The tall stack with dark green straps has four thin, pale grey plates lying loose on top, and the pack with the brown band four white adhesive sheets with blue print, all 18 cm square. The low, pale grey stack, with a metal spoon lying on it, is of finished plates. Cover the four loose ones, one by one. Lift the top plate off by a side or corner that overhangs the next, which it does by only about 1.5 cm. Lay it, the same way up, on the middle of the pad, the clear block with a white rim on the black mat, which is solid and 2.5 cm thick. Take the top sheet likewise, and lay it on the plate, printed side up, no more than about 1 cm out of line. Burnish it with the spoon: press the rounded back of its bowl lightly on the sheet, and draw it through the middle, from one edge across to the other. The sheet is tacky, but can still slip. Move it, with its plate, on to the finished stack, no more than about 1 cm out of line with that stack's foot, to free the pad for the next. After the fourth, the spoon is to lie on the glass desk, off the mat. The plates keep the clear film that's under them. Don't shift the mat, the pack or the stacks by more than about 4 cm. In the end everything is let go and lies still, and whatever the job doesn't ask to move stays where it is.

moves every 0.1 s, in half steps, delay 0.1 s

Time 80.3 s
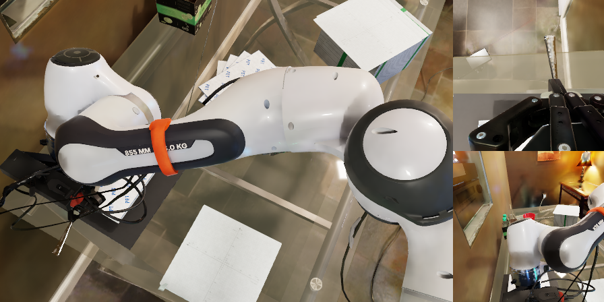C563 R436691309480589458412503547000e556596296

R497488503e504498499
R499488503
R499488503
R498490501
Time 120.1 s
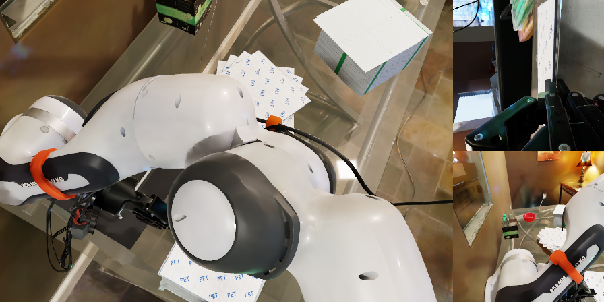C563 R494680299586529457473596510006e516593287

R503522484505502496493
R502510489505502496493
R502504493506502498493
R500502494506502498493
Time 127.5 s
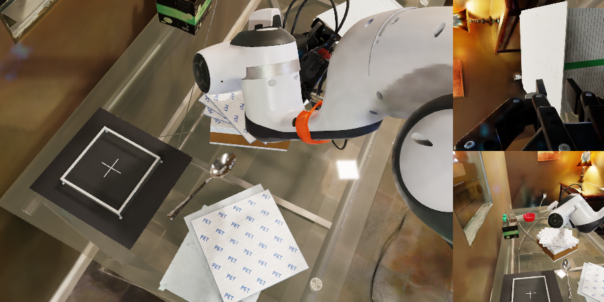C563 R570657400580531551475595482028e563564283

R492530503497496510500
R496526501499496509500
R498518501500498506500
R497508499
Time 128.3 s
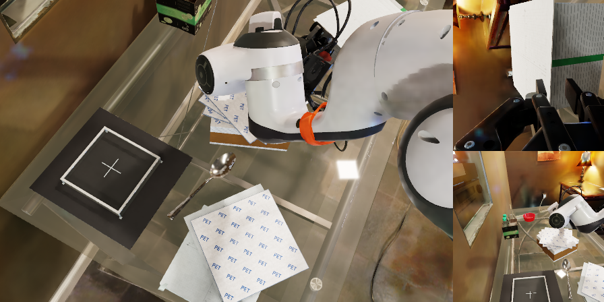C563 R569661401578535552472594480028e565565283

hold
hold
R495492487
R490486478
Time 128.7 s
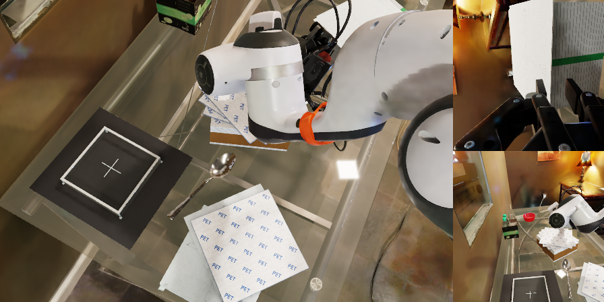C563 R569661401578535552471594481028e565565283

R485482442502508506500
R484478406502514510500
R491478373506528521526
R497478354506540528526
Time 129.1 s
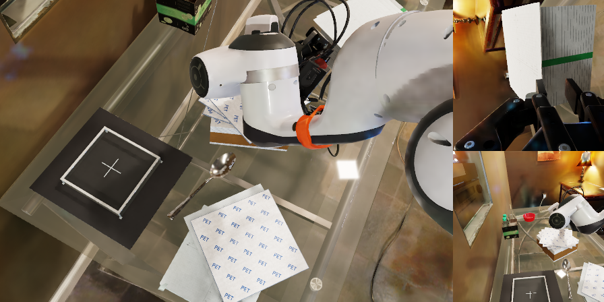C563 R565662395577539550465592483029e565563281

R505482353508548533540
R507486359509550537540
R509492369512552538540
R507498376511554541533
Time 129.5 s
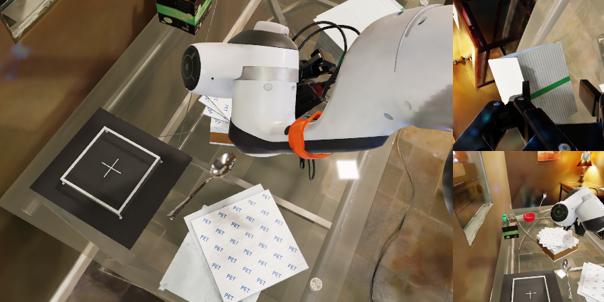C563 R564662377578553534445583497061e566556275

R503504386512554543524
R498508392512554545515
R494510398513554546506
R492514398513554546500
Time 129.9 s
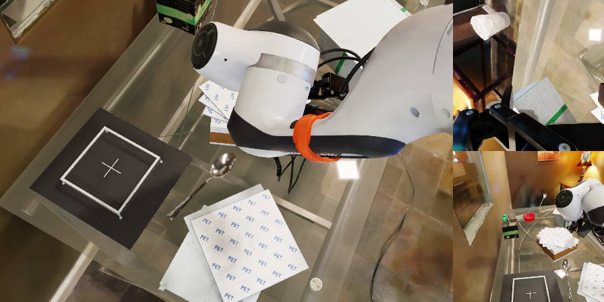C563 R563665361569571515428565523089e570549267

R488516400512554545500
R485518401512554545500
R479522403512556545500
R478524406512556543500
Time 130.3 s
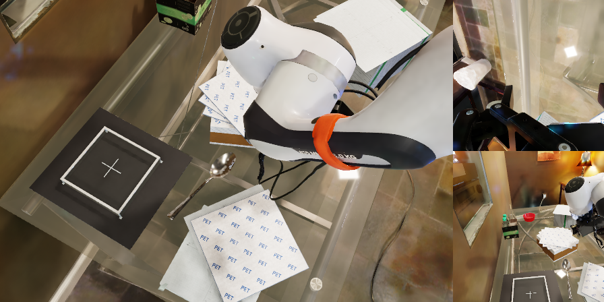C563 R560669350553585504423546544089e573545261

R474528407512556543500
R472532408512554543500
R468540407513554540500
R466546408513554540500
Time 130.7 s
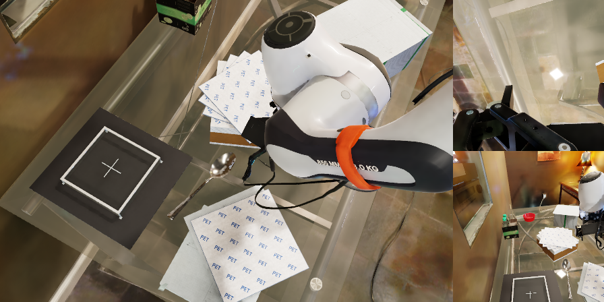C563 R555675339530595498430523567089e576541254

R462556410509552537500
R461564412509550535500
R463572422507542530500
R464578432506536523500
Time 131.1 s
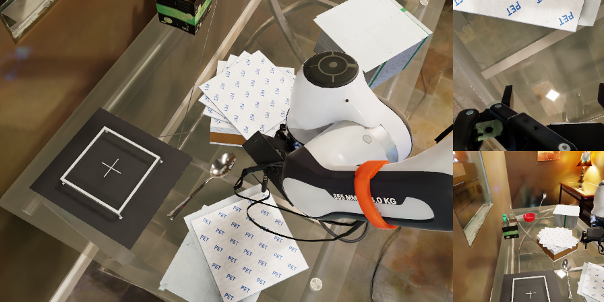C563 R549684328508600499445506584089e578540249

R473576450504524516500
R477574468501514508500
R483558483500506504500
R487544494
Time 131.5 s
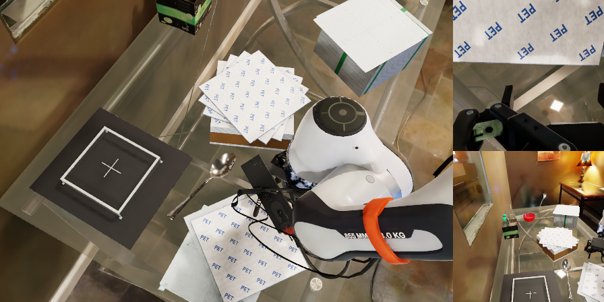C563 R545695320500600500455500589089e581543252

R493526505
R499514509
R502508512
R504504511
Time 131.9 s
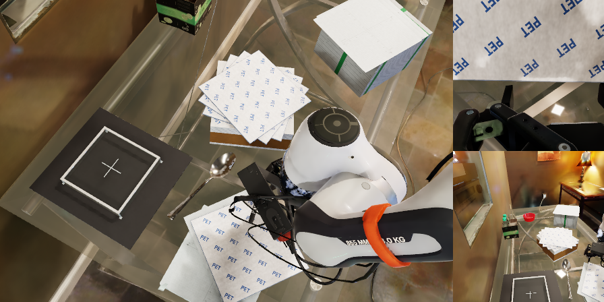C563 R543699318499600500455500589089e583545255

R503504509
R503504508
R502504506
R501502504
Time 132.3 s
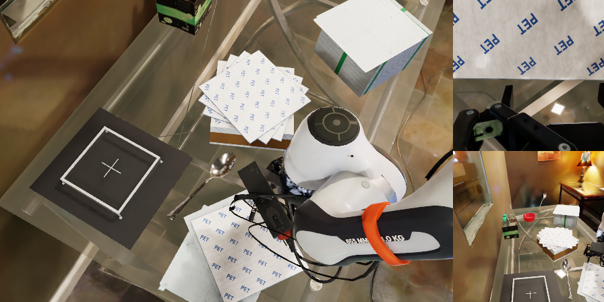C563 R544699319499600500456500590089e582546256

hold
hold
hold
hold
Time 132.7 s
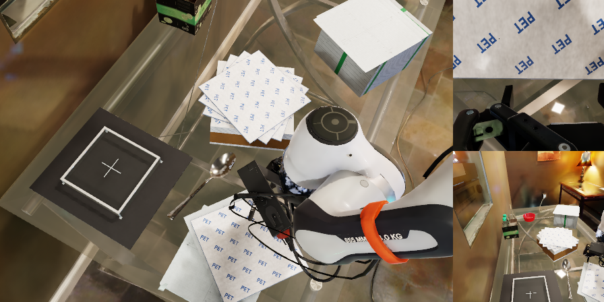C563 R544699320500600500456500590089e582546257

R493500498
R486500497
R481500494
R478500493
R479500491
R483500489
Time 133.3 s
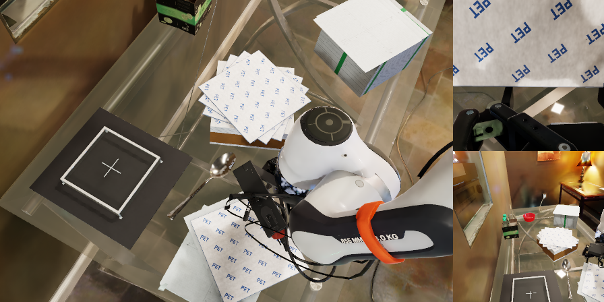C563 R542699319500600500456499590089e581546257

R483500489500498500500
R482500492500494500500
R480500492498488501500
R476500492498486501500
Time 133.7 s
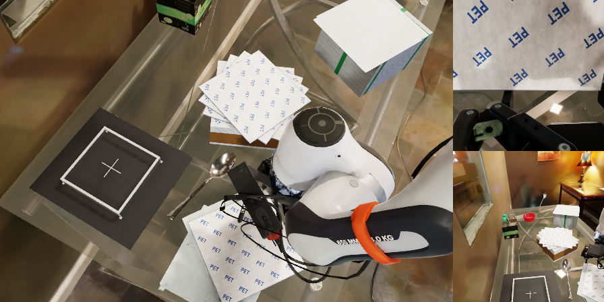C563 R539699319500600501454499589089e580546258

R475500495498482501500
R473498495498476501500
R471498496497474499500
R471498498497472499500
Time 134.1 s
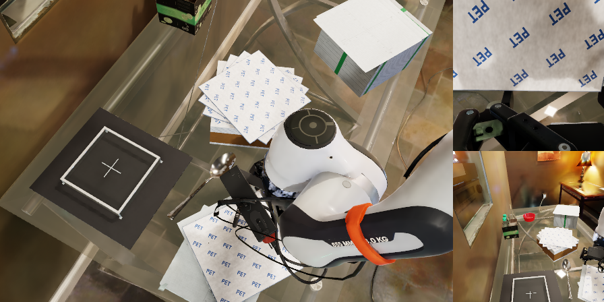C563 R535699319499600501448499585089e579546259

R471498496497472499500
R471498496497470497500
R473498495497470497500
R472498493497468497500
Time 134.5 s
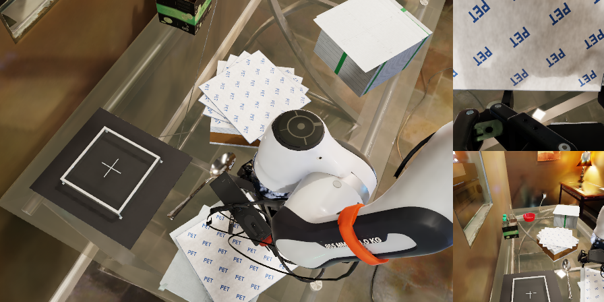C563 R530699318498600501439498579089e579547260

R472498493497468497500
R473498491497468497500
R473498491497468497500
R475498490497470497500
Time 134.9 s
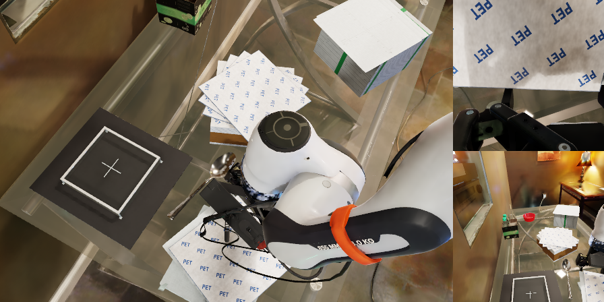C563 R525699318498600501429498571089e578547261

R475498490496470495500
R477498489496470495500
R477498489499472496500
R479498489499472496500
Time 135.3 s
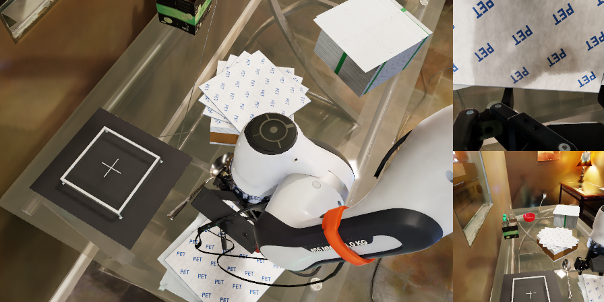C563 R520699316498600501420498560089e578548263

R481498488497474497500
R482498487497474497500
R486498486497476497500
R489498487496478495500
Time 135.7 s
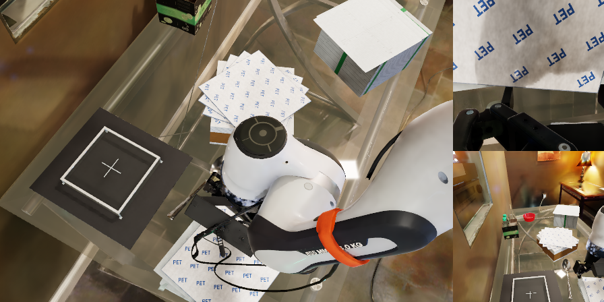C563 R517699315498600501415497552089e577548263

R494498489496484495500
R499498492498488494500
R500498494499490496500
R502498493497492497500
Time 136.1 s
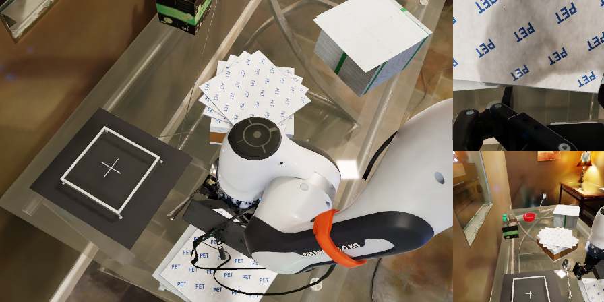C563 R516699314498600501413498549089e577549264

R502498493497494497500
R502498493497494497500
R502498493497494497500
R502498495
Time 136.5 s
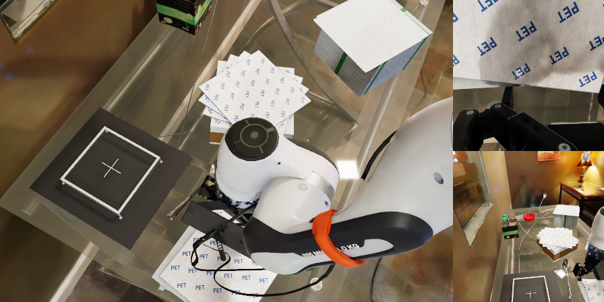C563 R516699314499600501411499546089e577549264

R503500497
hold
hold
hold
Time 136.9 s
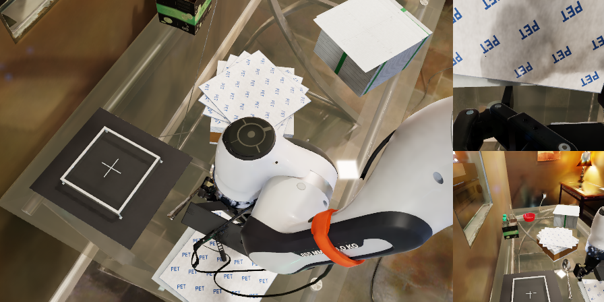C563 R516699314500600500411500545089e577549264

hold
hold
hold
hold
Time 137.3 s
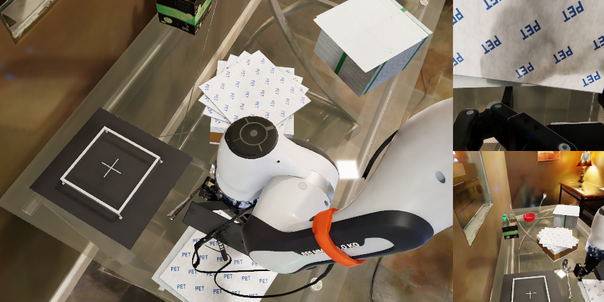C563 R516699314500600500411500545089e577549264

R501498504
R503498508
R504494511
R507490514
R506482515
R504472511
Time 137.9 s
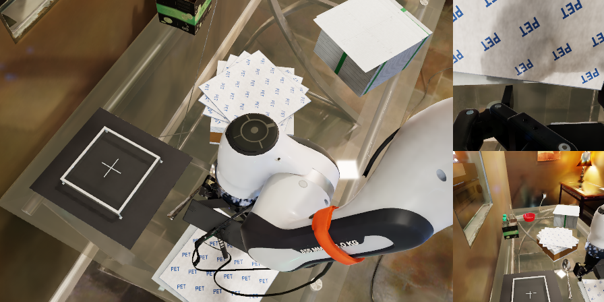C563 R516698314500600499411500545089e578549263

R492464503
R485458495502496495500
R468462478500488489500
R455468459499482481500
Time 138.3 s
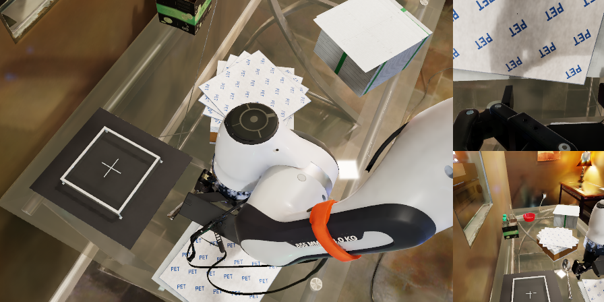C563 R513694315498600498411499545089e578548262

R448474447498476477483
R444480442498472473483
R449484449499472475483
R455486459502476478492
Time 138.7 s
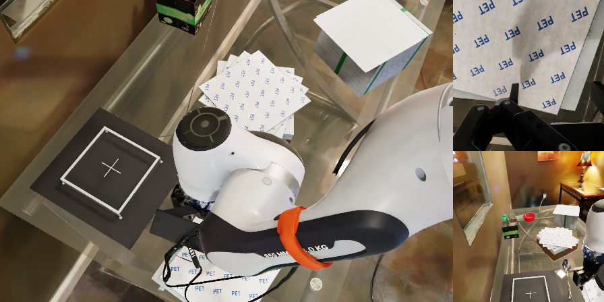C563 R503690306506600494406508533075e573546262

R466492476504484482500
R473500491505490485500
R484516502507496489500
R490532508505500492500
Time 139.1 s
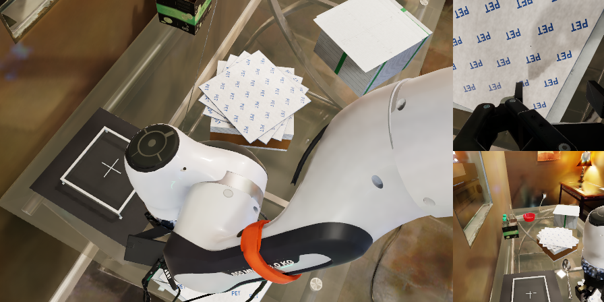C563 R496690299514599494404515522070e567546264

R499534513506502493500
R501530515507502495500
R499522515506502498500
R499518515506504498500
